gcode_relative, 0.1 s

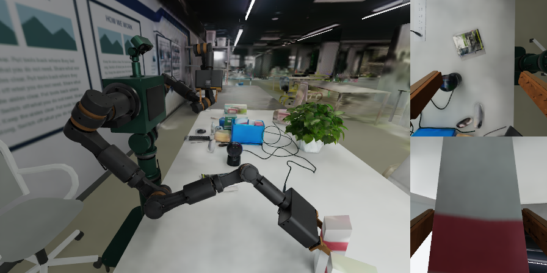R 725 -539 109, 78 -25 -58, 30 95 0, 72. L 346 49 393, 1 -41 -91, -100 0 -1, 72. Camera 429 -985 567, -9 94 -34, 100 10 0

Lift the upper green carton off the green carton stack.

T1 G91 G1 X0.0 Y0.0 Z0.0 A0.0 B0.0 C0.0 S72.0
T2 G91 G1 X0.0 Y0.0 Z0.0 A0.0 B0.0 C0.0 S71.3
